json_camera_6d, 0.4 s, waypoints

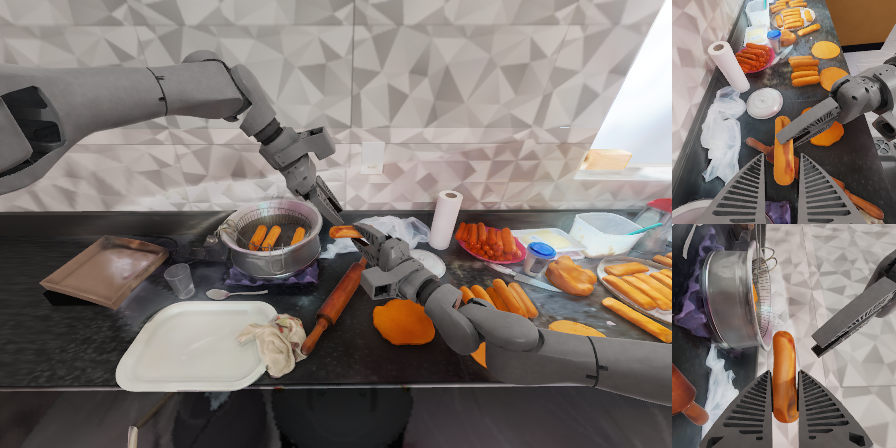R 55 24 704, -50 -44 74, 1 -86 -50, 34. L 3 -24 674, 54 63 55, 2 64 -77, 43. Base. Camera 620, 0 -84 -55
{"right": {"position": [0.055, 0.024, 0.704], "rotation": [-0.865, 0.248, -0.437, 0.008, -0.863, -0.505], "gripper": 0.034}, "left": {"position": [0.003, -0.024, 0.674], "rotation": [0.839, -0.430, -0.333, 0.025, 0.642, -0.766], "gripper": 0.043}, "base": [0.000, 0.000, 0.000]}

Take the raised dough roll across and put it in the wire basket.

{"right": {"position": [0.052, 0.020, 0.703], "rotation": [-0.864, 0.260, -0.432, 0.000, -0.857, -0.515], "gripper": 0.031}, "left": {"position": [0.003, -0.022, 0.675], "rotation": [0.839, -0.431, -0.331, 0.025, 0.640, -0.768], "gripper": 0.044}, "base": [0.000, 0.000, 0.000]}
